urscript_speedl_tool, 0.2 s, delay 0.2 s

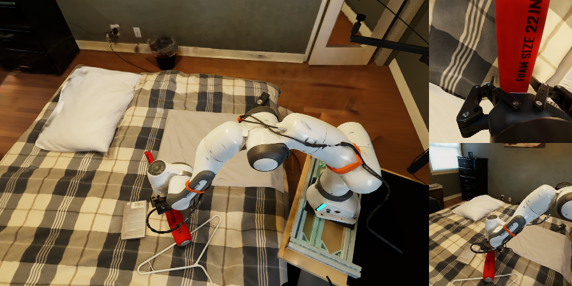R -221 1188 491, -1 100 -1, -90 -1 -43, 86. Camera 1187, 0 81 58, 100 0 0

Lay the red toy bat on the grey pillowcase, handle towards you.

speedl(in_tool([0.002, 0.001, 0.001, 0.00, 0.00, 0.00]), a=5)
rq_move(1)
